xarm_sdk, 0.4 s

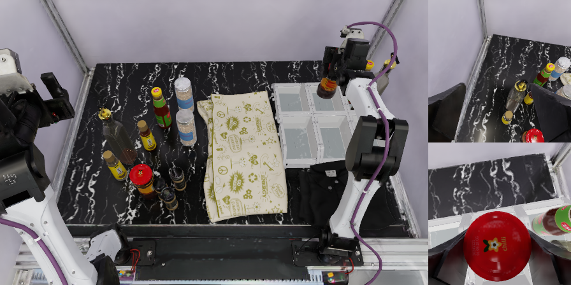R 571 -385 174, 85 -13 -51, -15 -99 0, 67. L 230 380 462, 96 21 -20, 22 -98 1, 86. Camera -177 6 953, 51 2 -86, 0 -100 -2
right.set_servo_cartesian([571.1, -385.4, 174.2, 179.7, -59.5, -8.4])
right.set_gripper_position(656)
left.set_servo_cartesian([229.7, 379.9, 462.4, 178.4, -78.4, 14.0])
left.set_gripper_position(850)

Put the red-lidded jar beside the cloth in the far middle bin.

right.set_servo_cartesian([576.1, -388.7, 128.7, 179.8, -58.6, -7.7])
right.set_gripper_position(253)
left.set_servo_cartesian([229.8, 379.8, 462.6, 178.4, -78.4, 13.9])
